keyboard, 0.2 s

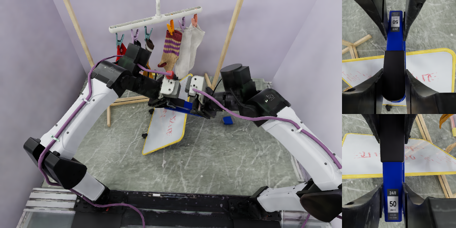R 92 520 391, -75 56 35, 20 -32 93, 26. L 27 499 398, 88 48 -1, -19 33 -92, 28. Camera 831, 2 82 57, 100 -3 0

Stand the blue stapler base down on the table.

R> a1 r1 z40 L> f2 w1 x28
